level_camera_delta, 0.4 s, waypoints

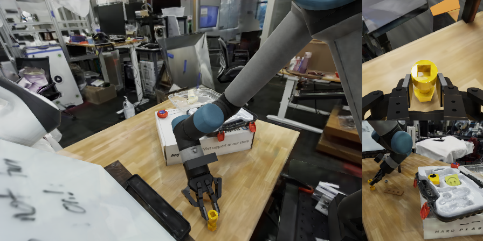R 67 499 314, 27 66 -70, -94 0 -35, 26. Camera 559, -2 50 86, 100 4 0

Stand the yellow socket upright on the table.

R500501500500500500521
